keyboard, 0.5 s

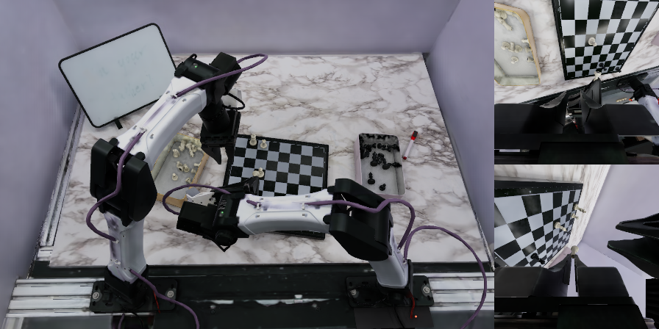R 17 832 410, 13 50 86, -20 -83 51, 10. L -46 786 454, 22 97 -3, 97 -23 -12, 28. Camera 953, 1 88 48, 100 -1 0

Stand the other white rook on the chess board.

R> d44 f7 w36 k14 q1 j6 x10 L> a46 f36 w11 i11 q9 j6
